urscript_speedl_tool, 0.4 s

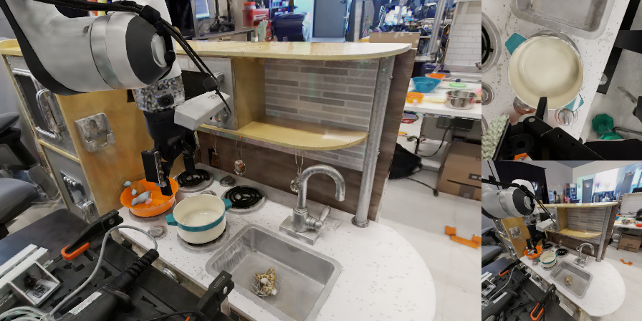R -145 315 505, 3 100 0, -36 1 -93, 88. Camera 502, -3 47 88, 100 6 0

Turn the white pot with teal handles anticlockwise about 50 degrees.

speedl(in_tool([-0.001, 0.000, 0.000, -0.01, 0.00, -0.01]), a=5)
rq_move(0)
